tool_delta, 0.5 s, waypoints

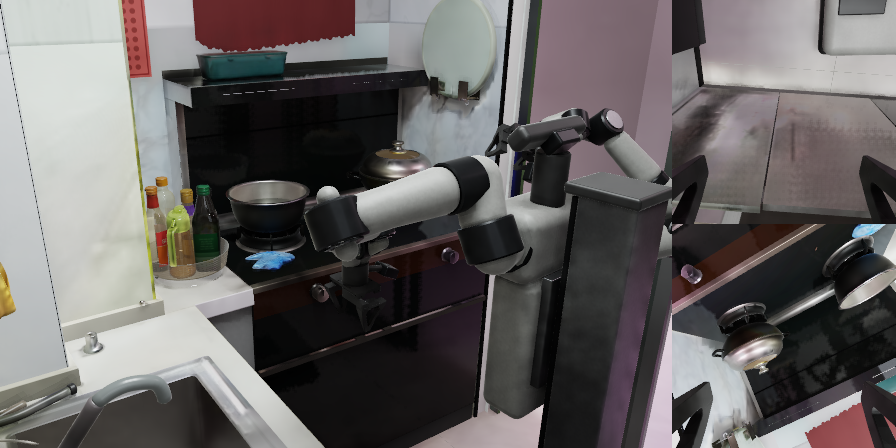R 399 359 1435, -51 61 61, -86 -42 -29, 89. L 39 652 1195, -1 100 4, 59 4 -80, 89. Base. Camera 725, 0 34 94, 100 0 0

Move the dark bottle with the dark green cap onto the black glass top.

R486508488500500500500 L500497478501500500500
